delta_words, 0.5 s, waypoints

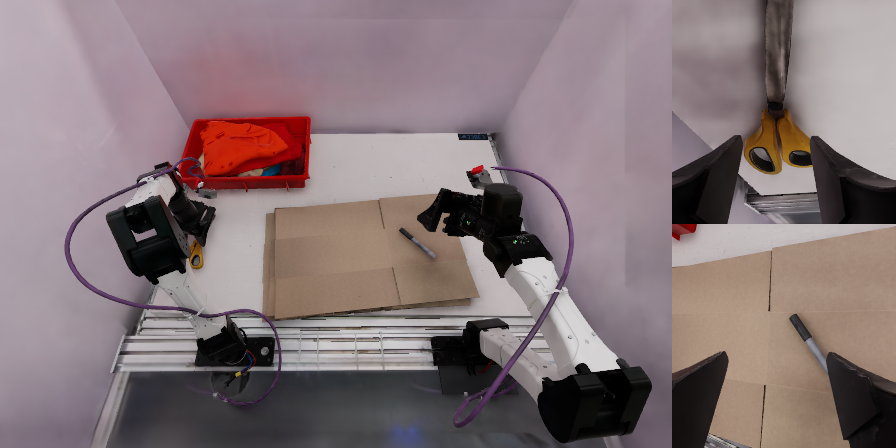R 237 669 411, -37 53 76, 90 41 15, 81. L -453 821 438, -2 100 1, 97 2 -23, 58. Camera 855, -2 86 51, 100 2 0

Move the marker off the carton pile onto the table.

R right 0 L right 3 down 15 near 1 tipnear 2 cw 1 tipright 1
